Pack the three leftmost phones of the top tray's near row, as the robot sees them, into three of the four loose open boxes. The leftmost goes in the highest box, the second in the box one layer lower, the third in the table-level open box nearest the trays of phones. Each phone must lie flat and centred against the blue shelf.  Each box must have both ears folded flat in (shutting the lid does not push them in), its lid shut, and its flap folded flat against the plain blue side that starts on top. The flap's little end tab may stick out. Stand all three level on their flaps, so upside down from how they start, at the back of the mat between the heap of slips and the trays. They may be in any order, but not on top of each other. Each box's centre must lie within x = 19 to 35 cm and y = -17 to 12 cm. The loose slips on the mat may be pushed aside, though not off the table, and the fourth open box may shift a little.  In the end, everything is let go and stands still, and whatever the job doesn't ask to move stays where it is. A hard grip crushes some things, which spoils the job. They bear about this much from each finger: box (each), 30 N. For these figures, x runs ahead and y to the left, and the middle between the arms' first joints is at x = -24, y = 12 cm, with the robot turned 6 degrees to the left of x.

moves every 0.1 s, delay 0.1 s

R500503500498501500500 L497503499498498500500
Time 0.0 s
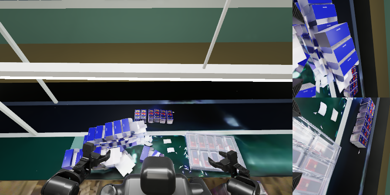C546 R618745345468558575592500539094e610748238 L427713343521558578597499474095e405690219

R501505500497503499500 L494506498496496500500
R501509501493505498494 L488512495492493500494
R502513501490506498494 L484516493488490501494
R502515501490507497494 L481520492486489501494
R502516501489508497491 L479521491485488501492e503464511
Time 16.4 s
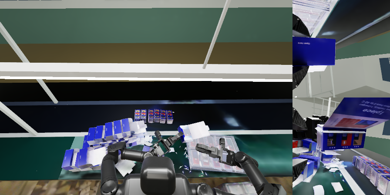C546 R593746363408502539506599509062e642701273 L570740383583509556515401494055e438739339

R499496537494499516515 L502493495497500498500
R492483534497499510512 L501496497
R488480527498500505506 L501498498
R483481520
R478486516
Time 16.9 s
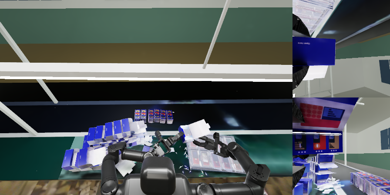C546 R589740378408489538489599503079e641703291 L570738382583509556513401497055e439740339

R476492512
R475495511
R480498507501499500494
R486499504500499500494
R494500502500500500487
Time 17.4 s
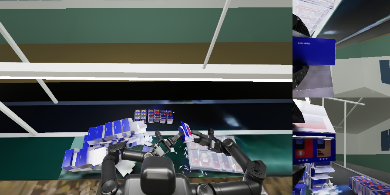C546 R579737383408489538489599504076e641703294 L570738382583509555513401497055e439740339

R498500501500500500487
R499501500500500500487 L500499500
R499501500500500500487
R499500499500500500487
R499500499500500500494
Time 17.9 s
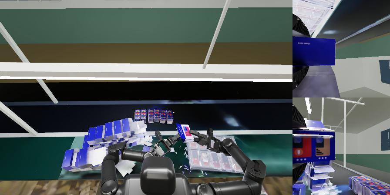C546 R579737383408489538489599504064e641703294 L570738382583509556513401497055e439740339

R499500499500500500494
R499500500500499500494
R499500500500499500504 L500501499499500500514
L500501499499500500511
L492499499500499500511
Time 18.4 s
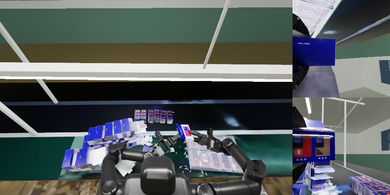C546 R578737383408488537489599504064e641703294 L570738382583510556514401498062e437740339

L485496500501498500505
R503499501500501495500 L471495499501498500511
R504497500501501490500 L460496497500499500510
R505488500503501485504 L454495496500499500512
R504484501505501480504 L453493495499499500507
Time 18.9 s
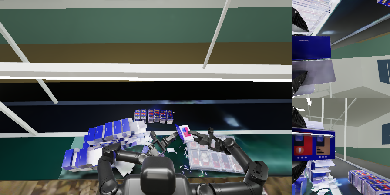C546 R579738383407503538505600503059e641702291 L556736380582509557513401496075e428738337

R504480501506501478500 L473476496
R503479501505501478500 L493459499
R501481500504501484500 L518461502
R500484500504500489500 L533475506
R500492499502500494500 L535502508
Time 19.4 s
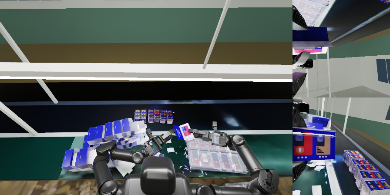C546 R581733383414532540539592509059e642699284 L556722379582509557513401497079e424734337

R499493500 L529517510
R500496500 L510539508
R500496500 L495549504
R500496500 L494556505
R500496500 L502553506
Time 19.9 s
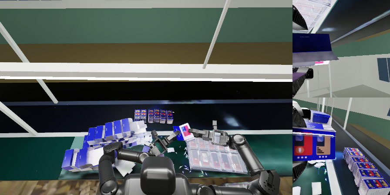C546 R581732383415533541540591509059e642699284 L562737381582508557512401496079e433739338

R500497500 L513538506
L520526506e520513497
L517512504e517509498
L509508505
L502504504
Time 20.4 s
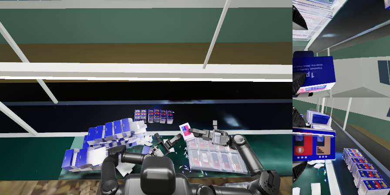C546 R581731383415533541540591510059e642699284 L570747383582509557513401497079e438744336

L500503503
L499503502
L499503502
L499503502
L499503502
L499502501
hold
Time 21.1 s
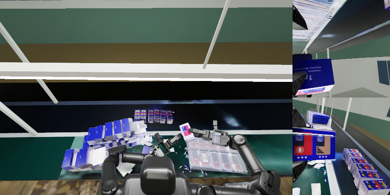C546 R581731383415533541540591510059e642699284 L570748383582509557513401497079e438744336

hold
L492498496
L485496492
R493506504499499496500 L471491487498500503500
R486512508497499492500 L461487483495500507500
R469522513494499484500 L452477487491500512500
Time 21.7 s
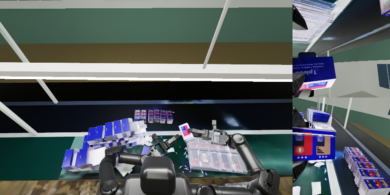C546 R578733385416538539545589508059e642699288 L559746378581517557519402502079e428740335

R458531516492500477500 L448472491488500517500
R446534513493501474500 L442469492491503518500
R445536512493503473500 L438473489494507517500
R442539506494505473500 L434483489500510514500
R442540504496506472500 L433489487505513511500
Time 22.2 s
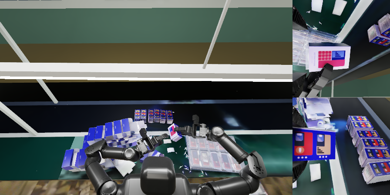C546 R554750394447576537580560493059e635697307 L530738372575550544549414513079e404721327

R444543500498505471500 L432501484509514510494
R445544501501504471500 L433506484513515509494
R452548502504502472500 L434514483515515509494
R457550503507499473500e430506559 L434517484517514509500
R471549504507498479500e440509542 L434519482519514511500
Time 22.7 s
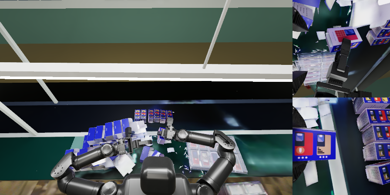C546 R528772397493589544598514488059e614697336 L498742362578553534561424477073e381705295

R482544504506498484500 L434520482519514512500
R495534504503500491500 L434519482518513514500
R499526500501500496500 L433518483518511516500
R503515502 L434513485515510520500
R502509501 L436511485512509523500
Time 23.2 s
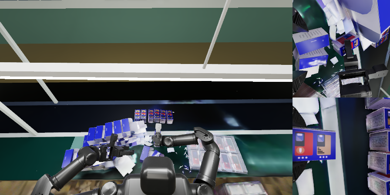C546 R523787397504587549600500490059e597702347 L464752353571563533567455441073e378695267

R502504502500500500514 L438504490509508525500
R502503501500500500507 L441501491505506527500
R503502501500500499508 L449495497502505527500
R503502501 L455492499500504526500
R503502501 L471492501499503519500
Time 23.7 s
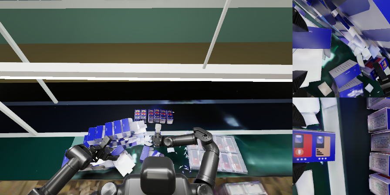C546 R523788398504587549600500491067e597702347 L435753349539587532572493431073e380691259

R502501500 L482494501499501512500
L493497501499501505500
Re499495501 L498498501
Re499495501 Le501496499
Le501496498
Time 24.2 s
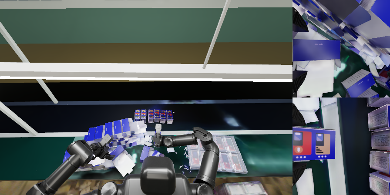C546 R524788398505587549600499491068e597702347 L431751349530591530571500430073e379691264

hold
hold
hold
R499493498 L502506503500499500500
R500486497 L505512506
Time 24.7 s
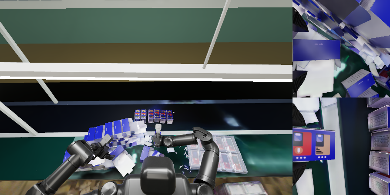C546 R523787397505587549600500491068e599701346 L431752350529591531572500430073e379691265

R508476493502501502500 L512522509500499500500
R516470490504501503500 L514529511500498500500
R534475483506501505500 L513531507
R547481479508501506500 L509529504
R559491473508501506500 L505521502499500499494
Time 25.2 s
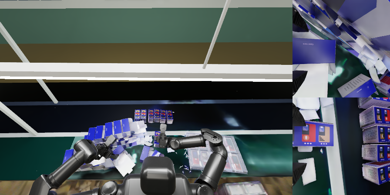C546 R536776391500583556599507490068e613698334 L436764354528590532573501432073e378693271

R560494470509500506500 L504514500499500499494
R563497468507500505494 L501506501499500500487
R563497468506500505494 L501502500500500500487
R563496470506501504493 L501501500500500500487
R563497469505501502500 L501501500500500500487
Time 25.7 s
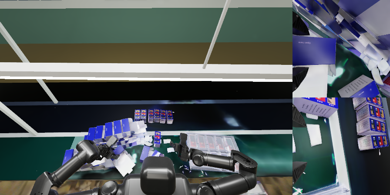C546 R567773377492573568598517493063e638702293 L436767355529590531573500432058e378694273

R563496470 L501501500500500500487
R564495472 L501501499500500500489
R565493475500500498500 L501501499500500500494
R567495474497500497500e475505436 L501501499500500500494
R570494475494501495500e481499457 L501501499500500500494
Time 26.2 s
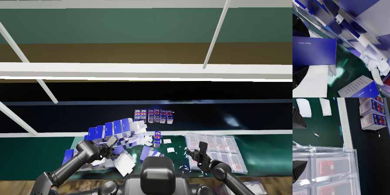C546 R597772361490574567599517496061e636707249 L436767355529590532574501432055e378694273

R569492476492501495500 L501501499499500500504
R569493476488500494500
R570494476484501493500
R564492481482501493500
R558492484482500494500
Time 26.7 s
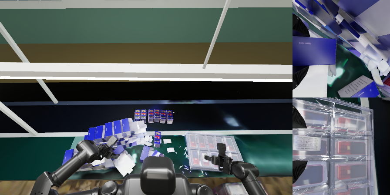C546 R630769347498589546600505494061e634702243 L436767355528591531574500432055e378694273

R540494490487500496500
R525496495492501497500
R510499497496501498500
R504500499
hold
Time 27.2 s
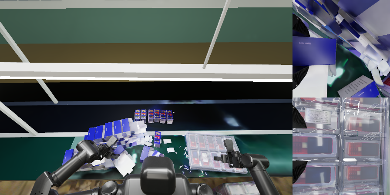C546 R641768344502594534600500493061e638697252 L436767355528591531574500432055e378694273

hold
hold
R501506503500500500495 L503500497
R501513506500501500495 L505500495
R500524509500501501495 L509496491
R502531510 L511491490
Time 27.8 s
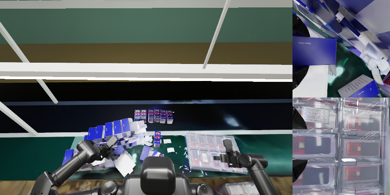C546 R641772347503594535600500492056e639698253 L438767352529591530574499432055e378693272

R500530506 L510482494502500498500
R499526503 L508475497504500496500
R500518501 L510478500506498489500
R500512500 L514483502509496483500
R500506500500501500494 L518491500509495477500
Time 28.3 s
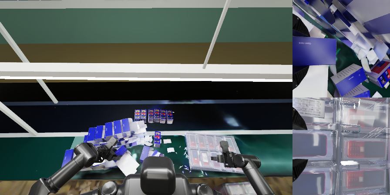C546 R641783350502594534600500492055e640699256 L445758351542583538574493434055e379691263

R500503499500501500494 L525494499509495473500
R500501499500500500487 L533494502507496472500
R500501499500500500487 L540492504505497471500
R500497499500500500488 L550489508503498472500
R500493499499500500490 L557487511501499474500
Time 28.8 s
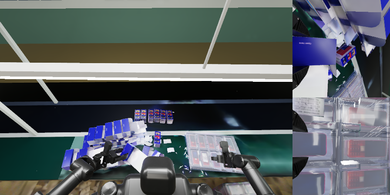C546 R641783349503594534600500492047e639699256 L463754353572549549568464436055e381693255

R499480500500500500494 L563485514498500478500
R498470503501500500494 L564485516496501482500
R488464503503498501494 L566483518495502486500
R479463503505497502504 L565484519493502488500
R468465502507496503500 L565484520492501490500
